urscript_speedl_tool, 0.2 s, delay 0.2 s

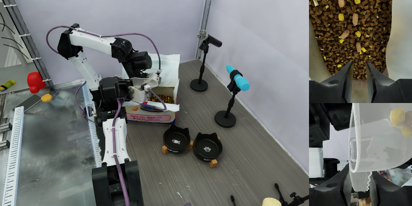R -151 528 632, 14 19 97, 11 97 -20, 27. L -87 687 724, 31 95 -5, -13 -1 -99, 18. Camera 843, 0 72 70, 100 0 0

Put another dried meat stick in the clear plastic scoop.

speedl(in_tool([0.000, 0.000, 0.000, 0.00, 0.00, 0.00]), a=5) # right
rq_move(255) # right
speedl(in_tool([-0.004, 0.000, 0.003, 0.00, 0.00, 0.00]), a=5) # left
rq_move(204) # left
